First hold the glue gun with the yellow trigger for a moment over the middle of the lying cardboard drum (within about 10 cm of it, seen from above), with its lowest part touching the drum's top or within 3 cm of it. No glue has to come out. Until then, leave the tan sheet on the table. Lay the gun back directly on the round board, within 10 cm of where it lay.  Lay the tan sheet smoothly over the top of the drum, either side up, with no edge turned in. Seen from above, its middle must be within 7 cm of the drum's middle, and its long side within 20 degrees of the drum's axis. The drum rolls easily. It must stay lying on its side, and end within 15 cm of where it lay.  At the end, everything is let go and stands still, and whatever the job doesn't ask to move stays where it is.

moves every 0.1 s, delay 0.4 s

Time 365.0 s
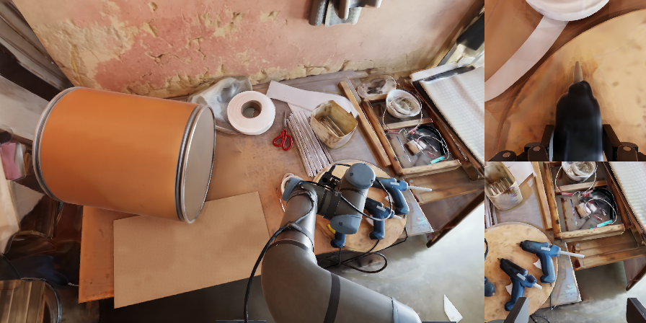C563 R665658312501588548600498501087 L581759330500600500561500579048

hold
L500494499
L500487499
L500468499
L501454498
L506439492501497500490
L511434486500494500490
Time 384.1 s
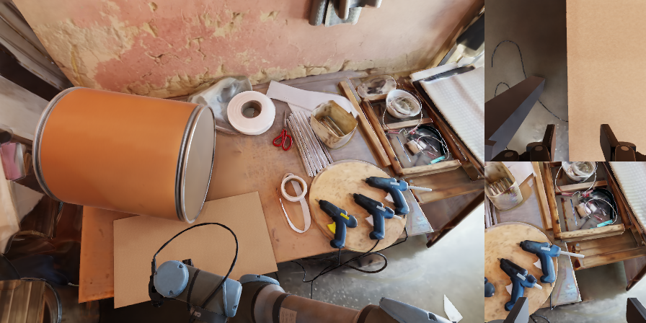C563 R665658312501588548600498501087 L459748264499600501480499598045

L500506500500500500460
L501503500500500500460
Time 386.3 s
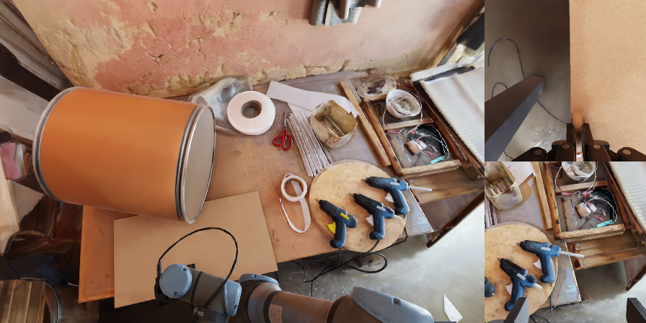C563 R665658312501588548600498501087 L460760264500600500480500598009

L501501500500500500476
L500500500500500500490
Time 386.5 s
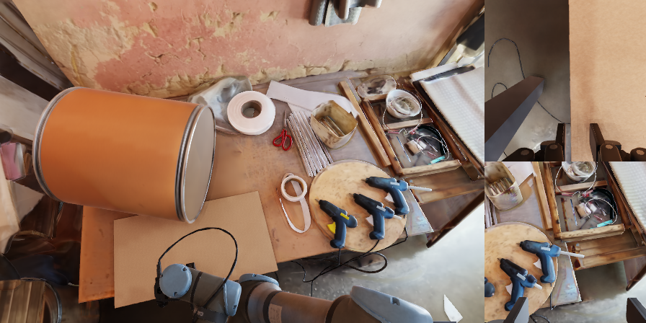C563 R665658312501588548600498501087 L459760264500600500480500598026

L500500500500500500491
L500500500500500500491
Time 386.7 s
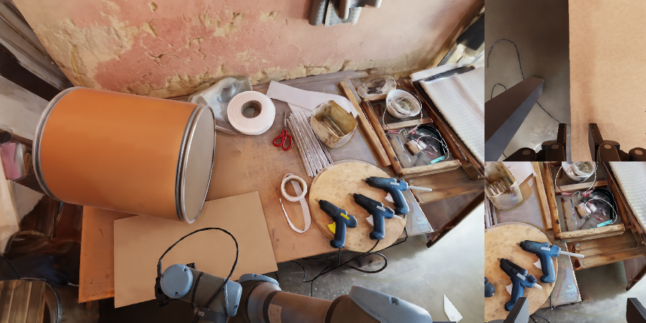C563 R665658312501588548600498501087 L459761264500600500480499598024

hold
hold
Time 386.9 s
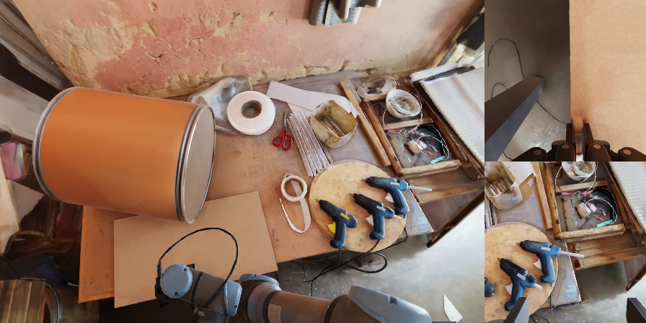C563 R665658312501588548600498501087 L459761264500600500480500598009

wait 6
L500496502
L499491504
L498478510
L496468515
L495454522
L494446525
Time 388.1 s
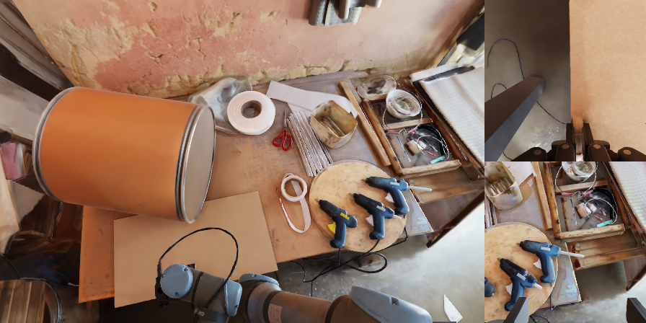C563 R665658312501588548600498501087 L460760264500600500480500598009

L494437527501500500491
L494435526
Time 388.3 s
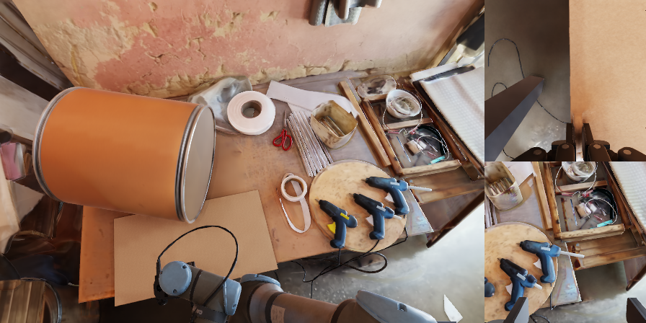C563 R665658312501588548600498501087 L459756266500600500480500598009

L494433523
L495432520
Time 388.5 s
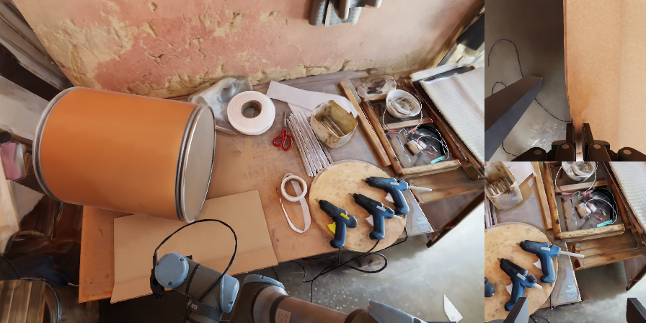C563 R665658312501588548600498501087 L458747270500600500480500598009

L495431516501500501491
L495431514
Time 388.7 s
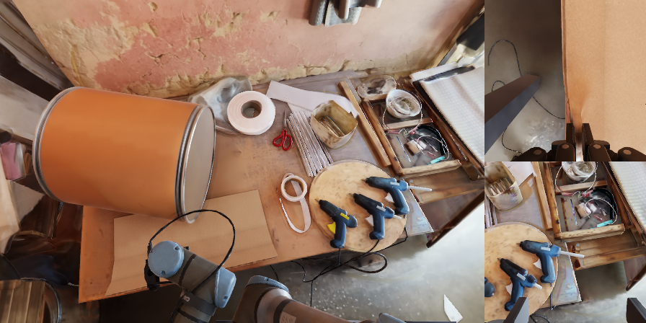C563 R665658312501588548600498501087 L457736275500600501480499598009

L494431510503501501491
L493430509503501500491
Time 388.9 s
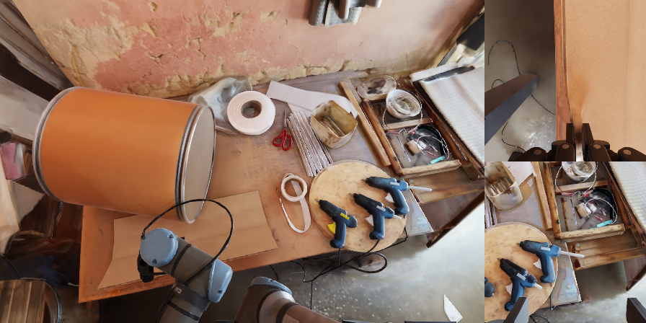C563 R665658312501588548600498501087 L456723279500600501480499598009

L491430507505501501491
L490430506505500501491
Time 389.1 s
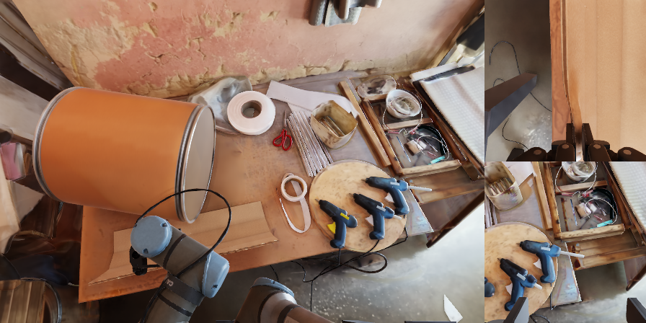C563 R665658312501588548600498501087 L455711282500600502480498598009

L489430503507500501491
L488429502507501501491
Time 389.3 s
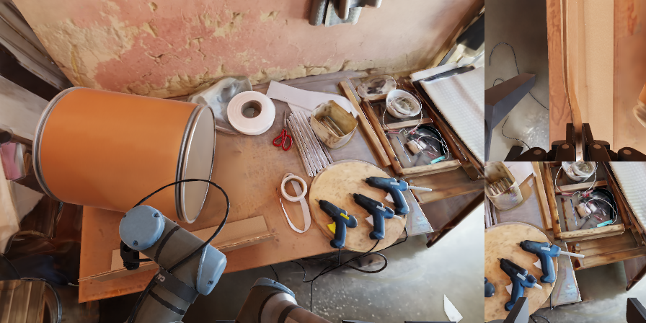C563 R665658312501588548600498501087 L454698284499600503480497598009

L486430500508501502491
L486431500509501502491
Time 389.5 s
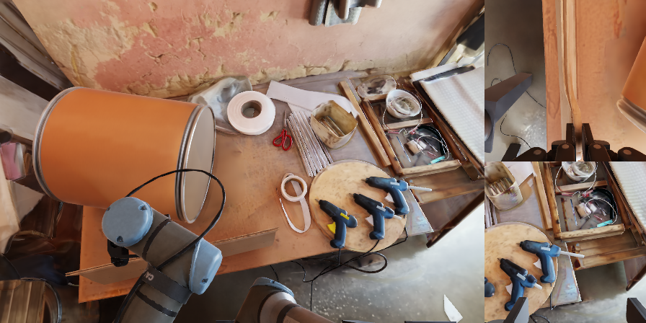C563 R665658312501588548600498501087 L453688285499600505481495598009

L485431498510500502491
L485431498511501502491
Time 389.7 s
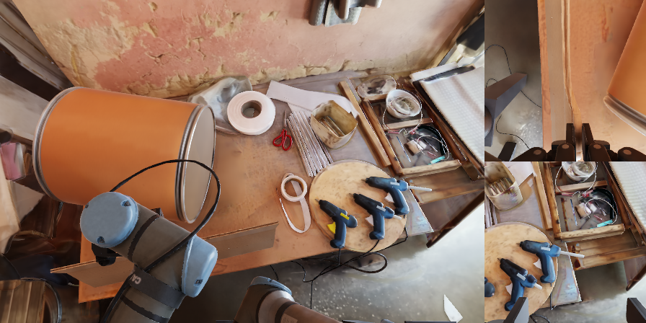C563 R665658312501588548600498501087 L451672286498599510481489598009

L484431498511501502491
L483431499511501502491
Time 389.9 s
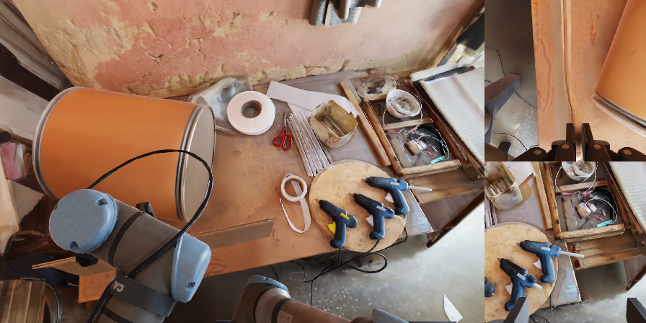C563 R665658312501588548600498501087 L448659286497599516482484597009

L482432505512502502491
L481432511514503502490
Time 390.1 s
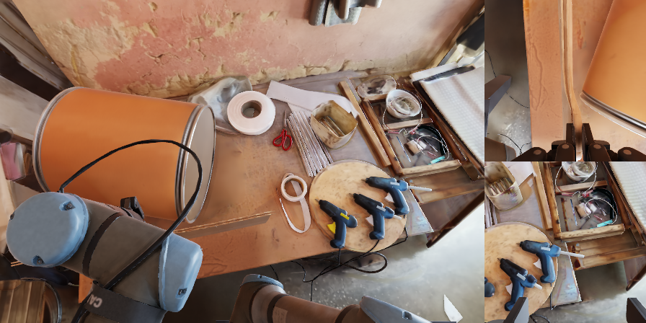C563 R665658312501588548600498501087 L446647285496597522482478596009

L480435521516504501491
L479438527517504501491
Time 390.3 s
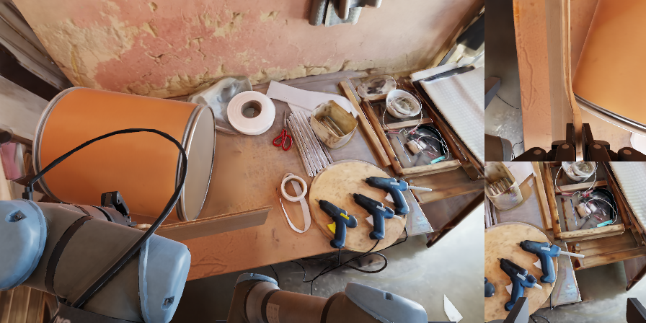C563 R665658312501588548600498501087 L444637285495596527483472595009

L478445538518506501490
L477449544519507501491
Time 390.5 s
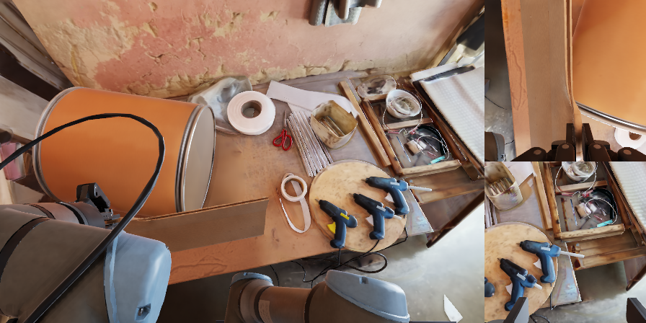C563 R665658312501588548600498501087 L440621286494593536485463592009

L478458553519508500490
L479463557519509500491
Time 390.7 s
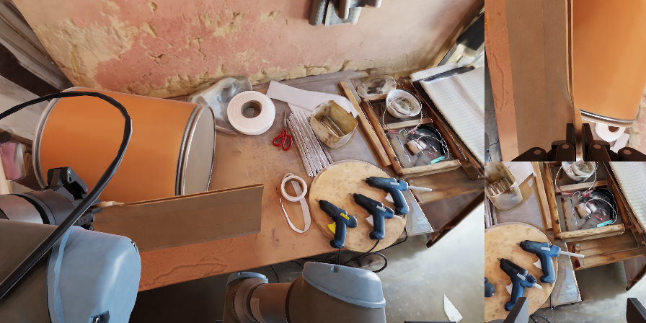C563 R665658312501588548600498501087 L436609290495589546487454588009

L480471563519509500491
L480476564519509500491
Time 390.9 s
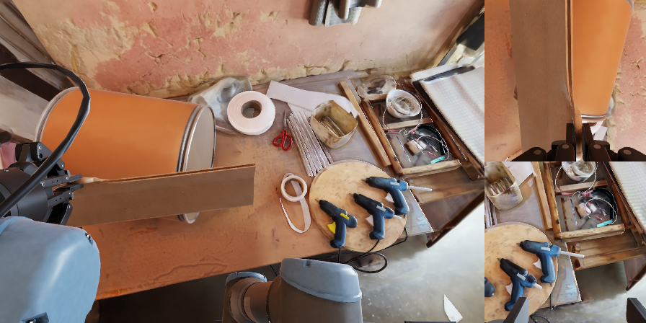C563 R665658312501588548600498501087 L433601295495584554490446584009

L482482567518509500491
L483485568517509499491
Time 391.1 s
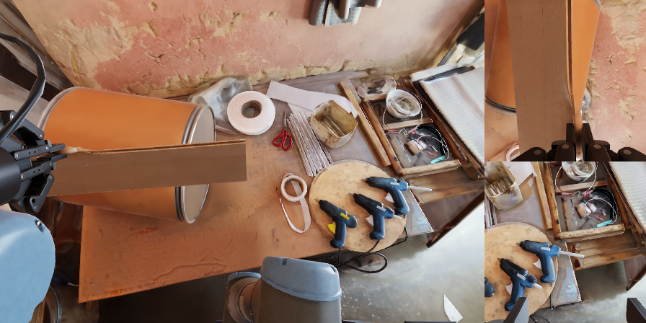C563 R665658312501588548600498501087 L428591307499575566495434575009

L485488569515507499491
L487491569514506499491
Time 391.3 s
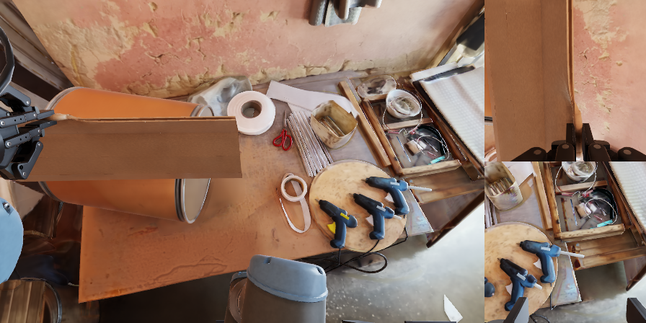C563 R665658312501588548600498501087 L424586319503566575499425566009

L490495570512505500491
L492497570510504500491
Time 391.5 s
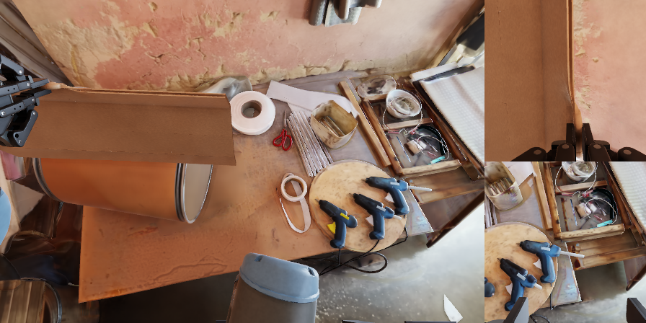C563 R665658312501588548600498501087 L421583331508557582503418557009

L494501570507502499491
L496504571506501499491
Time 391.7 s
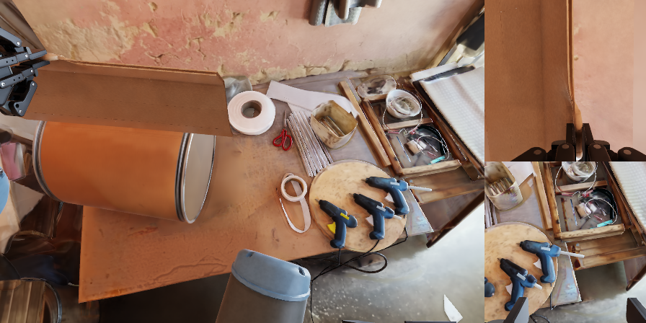C563 R665658312501588548600498501087 L418581340511551585505414551009

L499508570504500499491
L501511569503500500491
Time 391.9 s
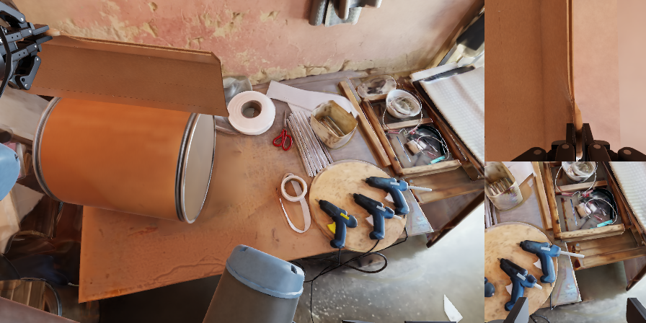C563 R665658312501588548600498501087 L416580353514544589506410543009

L503515562
L504518557502500500491
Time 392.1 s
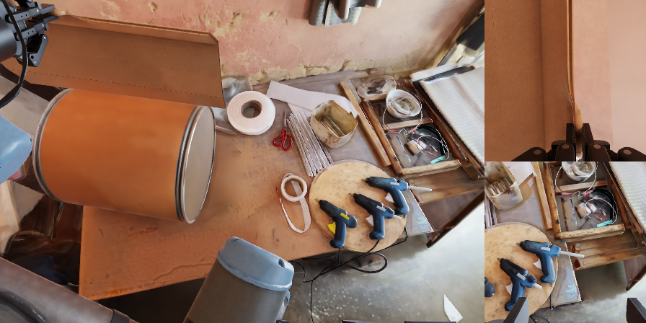C563 R665658312501588548600498501087 L415580369516538591507408538009

L504519547
L505518541
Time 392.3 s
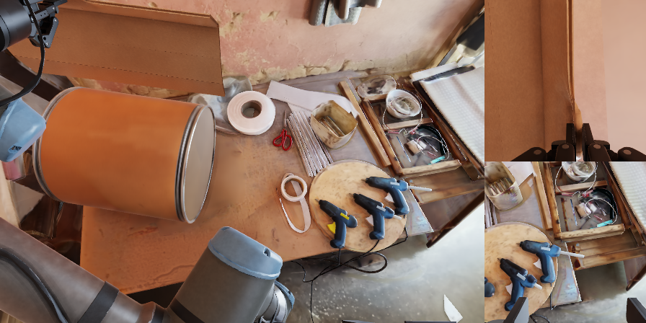C563 R665658312501588548600498501087 L414582382516536592506407535009

L505515530
L504513525
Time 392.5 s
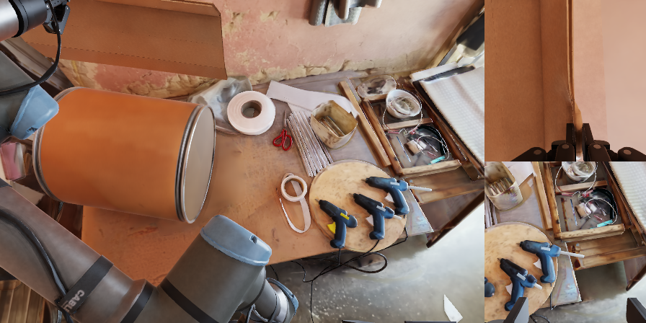C563 R665658312501588548600498501087 L415585394516535592506406534009

L502509516
L502505511
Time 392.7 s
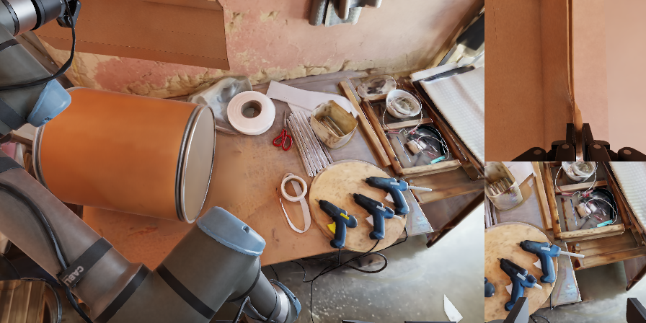C563 R665658312501588548600498501087 L416588401516534593506406534009

L501502505
L501500502
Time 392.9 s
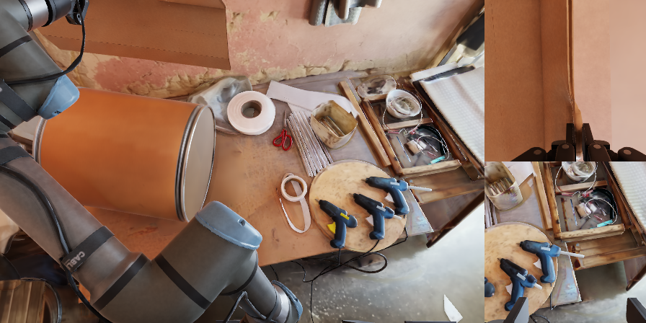C563 R665658312501588548600498501087 L417591408516534593506406534009

hold
hold
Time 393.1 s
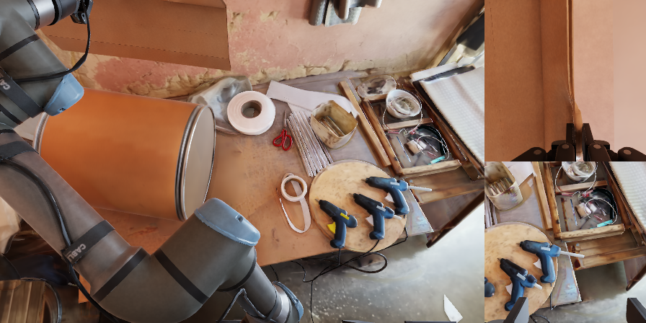C563 R665658312501588548600498501087 L417593411516534593506406534009

hold
hold
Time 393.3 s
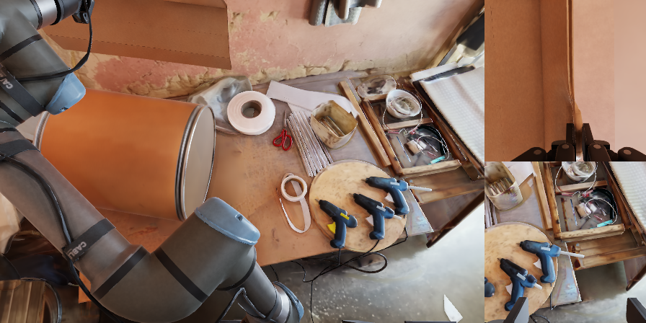C563 R665658312501588548600498501087 L417593412516534593506406534009

hold
L500503500
L500507501
L499517495
L499523490
L496520472
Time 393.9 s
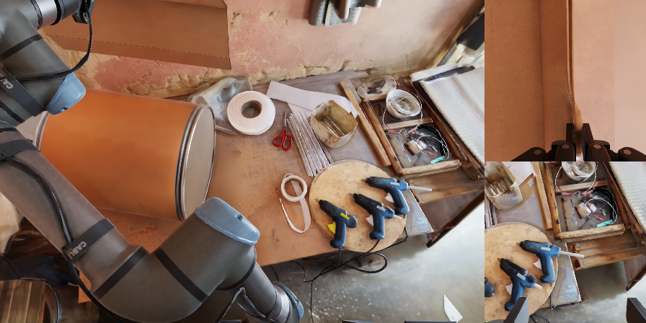C563 R665658312501588548600498501087 L417593412516534593506406534009

L494513460
L491506448
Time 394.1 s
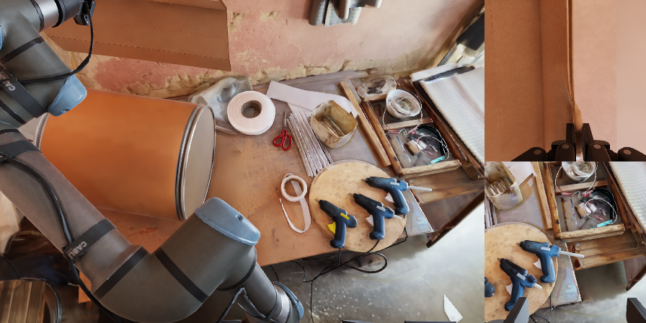C563 R665658312501588548600498501087 L417595412516534593506406534009

L491505447
L490505446
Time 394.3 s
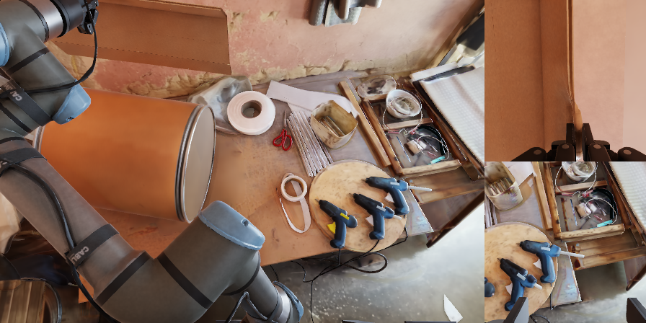C563 R665658312501588548600498501087 L417600409516534593506406534009

L491507447
L491510447
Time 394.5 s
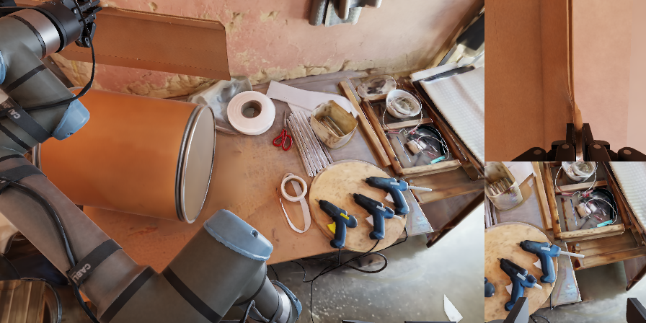C563 R665658312501588548600498501087 L415602401516534593506406534009

L491513447
L491517448
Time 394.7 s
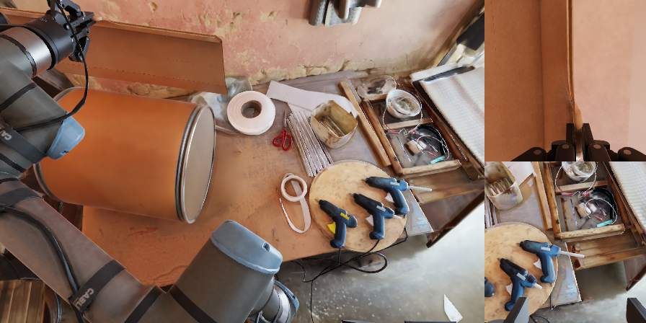C563 R665658312501588548600498501087 L414603392516534593506406534009

L492520450
L492524452
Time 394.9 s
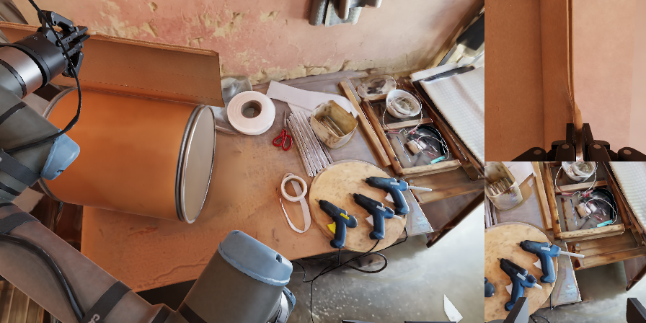C563 R665658312501588548600498501087 L412605382516534593506406534009

L492526453
L492529455
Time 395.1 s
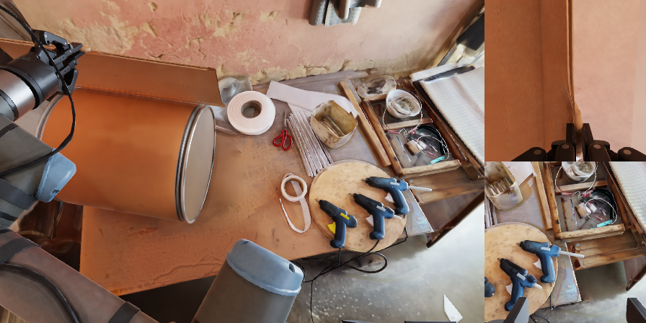C563 R665658312501588548600498501087 L410608372516534593506406534009

L492531456
L493535460
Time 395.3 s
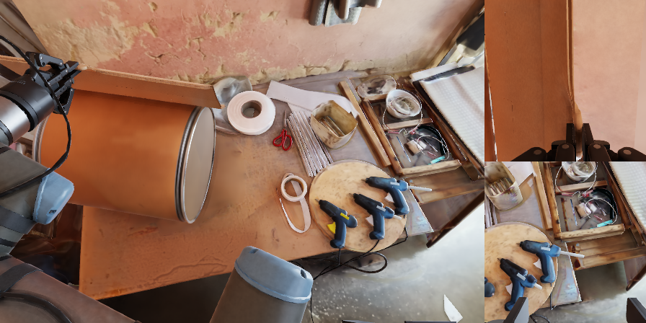C563 R665658312501588548600498501087 L409611365516534593506406534009

L493538463
L495544471
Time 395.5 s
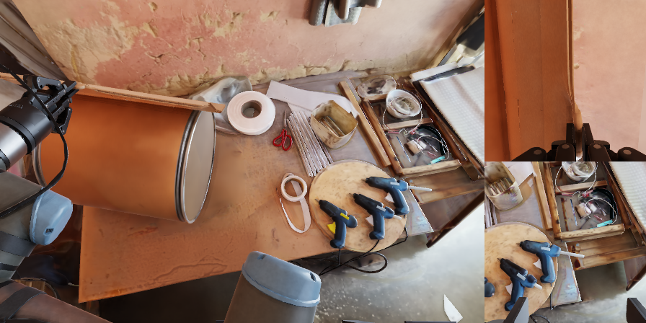C563 R665658312501588548600498501087 L407617354516534593506406534009

L496548477
L497549481
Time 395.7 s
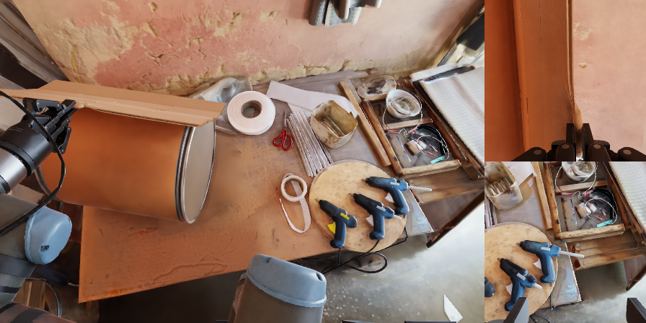C563 R665658312501588548600498501087 L406623346516534593506406534009

L496547481
L496543479
